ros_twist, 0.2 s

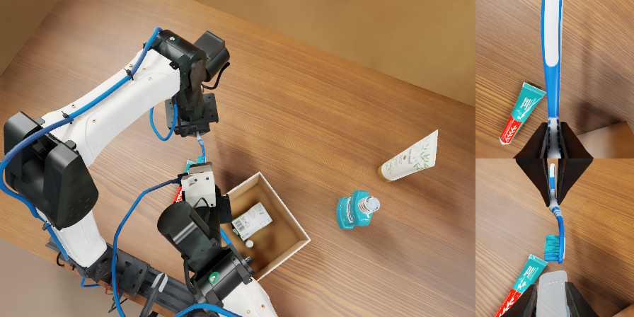R 242 103 153, 69 44 -58, 55 -84 2, 20. L 346 171 124, -8 -5 -100, 57 -82 -1, 10. Camera 146 -21 778, 26 12 -96, 42 -91 0

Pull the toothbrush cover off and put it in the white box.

right_twist: {linear: {x: -0.001, y: 0.000, z: -0.005}, angular: {x: -0.03, y: -0.01, z: 0.03}}
right_gripper: {position: 0.014}
left_twist: {linear: {x: 0.002, y: -0.001, z: -0.001}, angular: {x: 0.00, y: 0.00, z: 0.00}}
left_gripper: {position: 0.004}
